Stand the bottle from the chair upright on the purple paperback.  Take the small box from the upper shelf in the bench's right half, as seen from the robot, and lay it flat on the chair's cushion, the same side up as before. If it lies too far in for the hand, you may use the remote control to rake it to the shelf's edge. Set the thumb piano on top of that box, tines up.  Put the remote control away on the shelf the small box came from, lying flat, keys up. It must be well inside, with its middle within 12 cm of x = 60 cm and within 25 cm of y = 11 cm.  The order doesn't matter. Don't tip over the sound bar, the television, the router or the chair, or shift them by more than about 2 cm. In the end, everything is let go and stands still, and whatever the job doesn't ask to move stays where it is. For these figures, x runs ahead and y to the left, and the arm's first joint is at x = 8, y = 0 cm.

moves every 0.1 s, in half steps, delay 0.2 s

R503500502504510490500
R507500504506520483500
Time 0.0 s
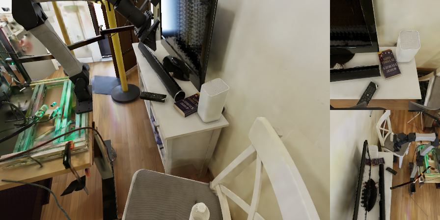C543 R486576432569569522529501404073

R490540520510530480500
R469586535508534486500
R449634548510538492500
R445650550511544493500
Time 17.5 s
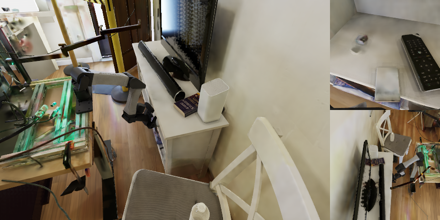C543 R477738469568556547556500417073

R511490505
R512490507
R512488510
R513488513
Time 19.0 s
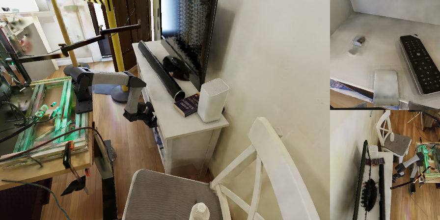C543 R479738471569558544554499416073

R531518519496498510500
R515520507496498510500
R503522499496498510500
R495520492496498510500
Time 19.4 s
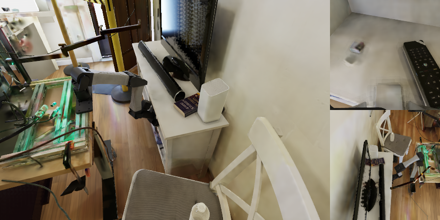C543 R486740476568560542554499416073

R492518490497498508500
R494514491499498506500
R497512493
R497510493
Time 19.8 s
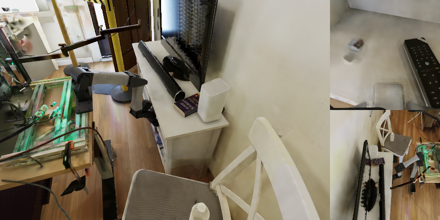C543 R485741476567562541554498416073

R499510494
R499510494
R498510496
R498508496
R495508497
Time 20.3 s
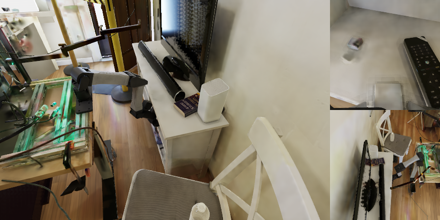C543 R485741475566563541554499416073

R490510494
R491510492
R492510490
R492508490
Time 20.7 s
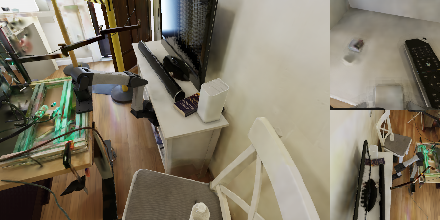C543 R486741476565563542554500416073

R494506491
R498502496
hold
hold
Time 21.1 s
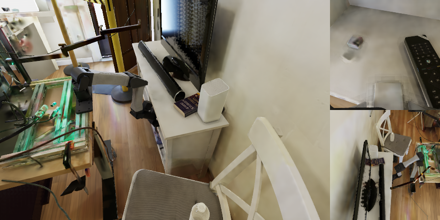C543 R485742475565564542555500416073

R498500499500500500460
R500500500500500500460
R498500499500500500460
R498500499500500500460
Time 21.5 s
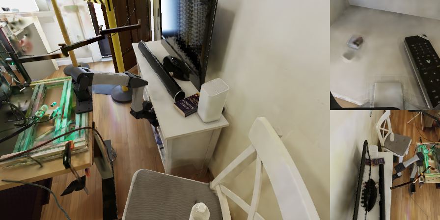C543 R485742475565564542555500416054

R499500497500500500460
R499500497500500500460
R499500497500500500460
R504482505505500492490
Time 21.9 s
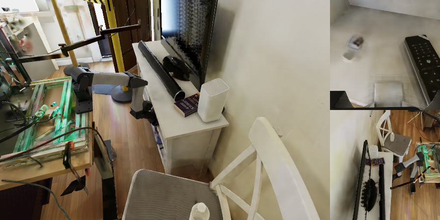C543 R485742475565564542555500416043

R510464511511502483490
R500454504514504481490
R493444503517504477490
R484438492514508481490
R474430489514512485490
R463426469509518496490
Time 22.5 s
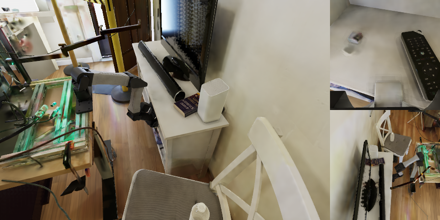C543 R480741470566562542554500416043

R464418456506522501490
R475408437504526509490
R485404427501528513490
R495400407498528515490
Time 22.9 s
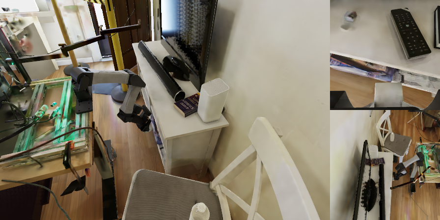C543 R464738455561571534550499413043

R500400394496526518490
R498400383496522521490
R495400376494516525461
R511396377497512520461
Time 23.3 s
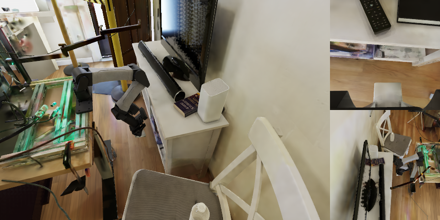C543 R455726433552584516533497406040

R523394377498510515461
R540394379500506504490
R549394377501504498490
R554402373502502489490
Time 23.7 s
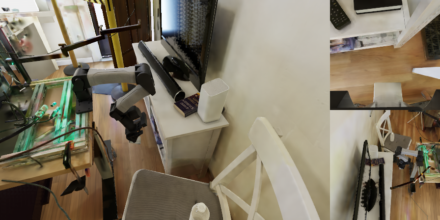C543 R454710409542591504513498401040

R557408371502504485490
R573426361500504477490
R584440354499504471490
R585474360501506472490
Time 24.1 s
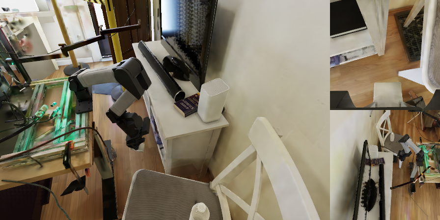C543 R463695385548588498498498400040

R584498362504506472490
R589508362502506471490
R589516365503506469490
R577532385503504473490
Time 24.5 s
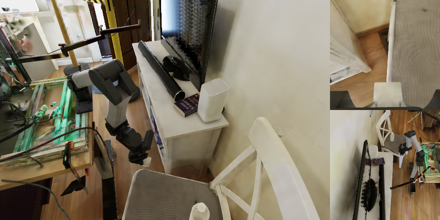C543 R475692359560579491487499401040

R569540401502502478490
R550542439501500484490
R535542467499498487490
R520528491500496493490
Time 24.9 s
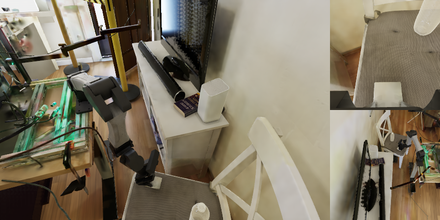C543 R487697338571569485481498402040

R517514496500496493490
R516496493499498494490
R511496497499498497490
R510498499
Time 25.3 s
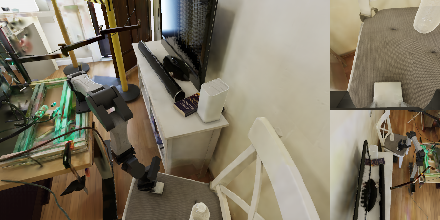C543 R489703336572568487482500402040

R508498498
R508498498
R508498498
R510498499
R510498499
R508498498
R508498498
R506498499
R504498500
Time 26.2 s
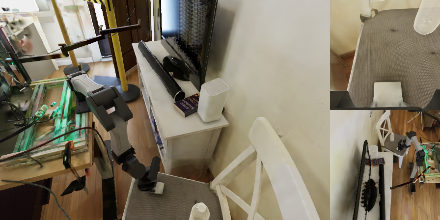C543 R489703336572568487482500402040

hold
hold
R501498498501500498527
R501498498501500498527
R503498499501500498526
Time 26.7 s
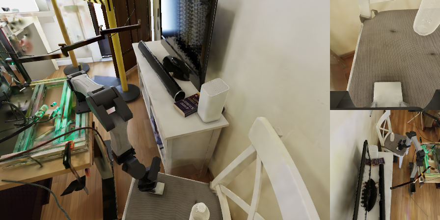C543 R490703335573567487482500402041

R502500501500500500507
hold
hold
hold
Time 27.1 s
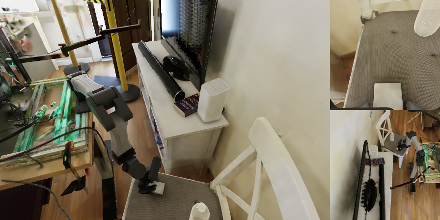C543 R490703336573567487483500402066

hold
R503480492
R510462485497502498500
R503446488
R499430490498502499500
R514404474498510496500
R532388456497518493500
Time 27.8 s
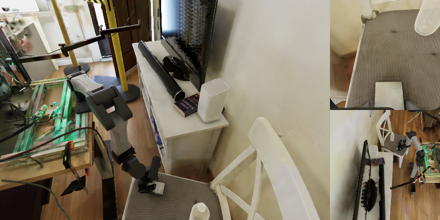C543 R489701336573568488483501402066

R568362425492526486500
R591346404490532482500
R604342395488534481494
R614340394488536481494
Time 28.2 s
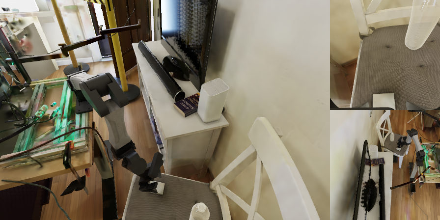C543 R495687331575564483476502403066

R610346404488534481493
R602354408490534482500
R580380425492530486500
R563400438495526490500
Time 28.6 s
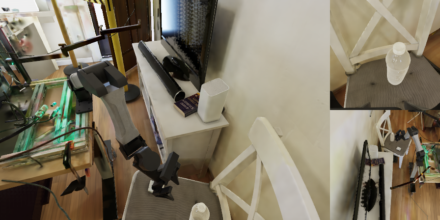C543 R513666315579553469463500407057

R537430460496520495500
R522450472497514498500
R507476488499510502500
R499494497501508506500
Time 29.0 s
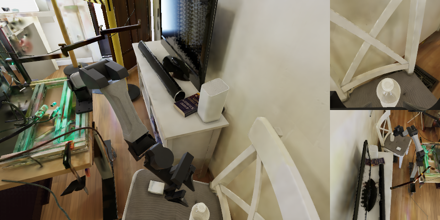C543 R523655306578547460454500411054

R498494499500506504500
R501490498498506503500
R504488498
R504488498
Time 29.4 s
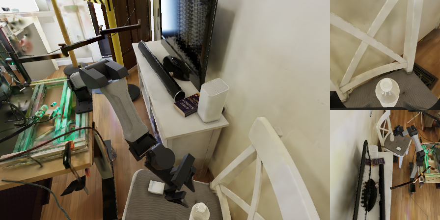C543 R522656306577549459453501412054

R504488498
R504488498
R504488498
R502486497
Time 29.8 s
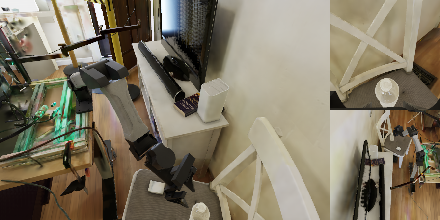C543 R522656306576549458452500412054

R501486494
R501484494
R503484495
R503484495
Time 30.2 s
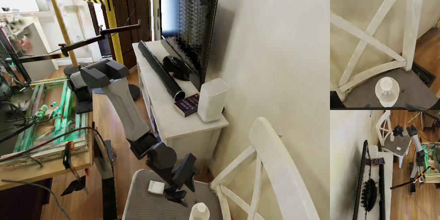C543 R522657306575550457451500413054

R503484495
R514496492501498498500
R525512487502500501500
R546526479
R556552478502498501500
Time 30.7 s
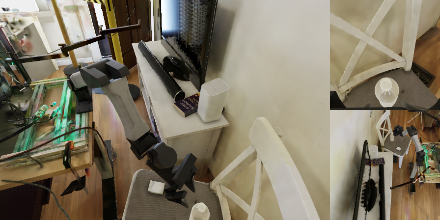C543 R523655305575550457450499413054

R542590493507498507500
R517620511515498514500
R496622518515498517500
R490602515513500513500
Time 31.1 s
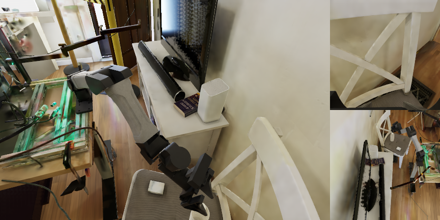C543 R536648297579541454451497413054

R489580514510500511500
R489568514508500510500
R488566516506500509500
R487570518508500510500
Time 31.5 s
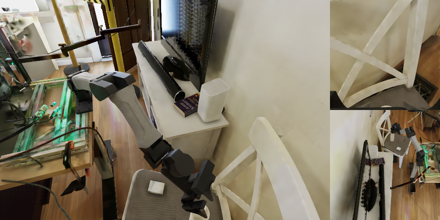C543 R536653297578544456451498413054

R486570519509500508500
R487566518507498507500
R489550514506498506500
R493526507
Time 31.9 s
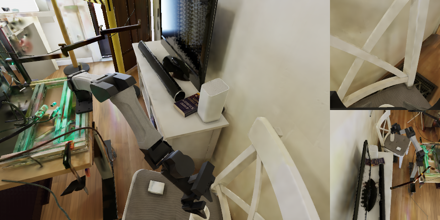C543 R536657298577546456451499413054

hold
R503490499
R503490499
R503490499
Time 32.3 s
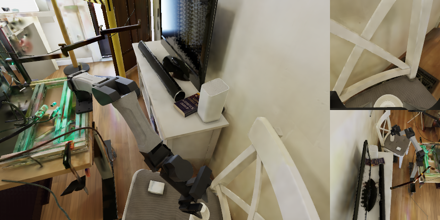C543 R534663300575550457451500413054

R504490498
R504490498
R502490497
R502492497
R502492497
R504492498
R504492498498500499460
R504492498498500499460
R501492498498500499460
R500496500502500501477
R499498502502500501478
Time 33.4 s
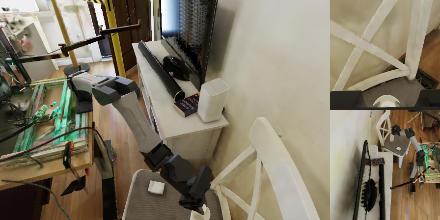C543 R534663299576549457451499413024

R499498502502500501478
hold
R502476501501500498490
R503456499499500497490
R503446499
R501436498
R505418508495498492490
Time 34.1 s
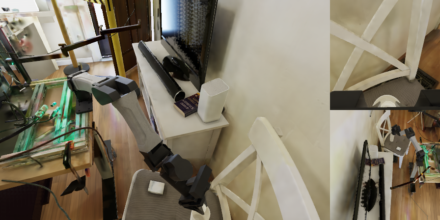C543 R534662299576549457451499413023

R504408519494496491490
R502400565493488493490
R505390602492480490490
R506388638492474490490
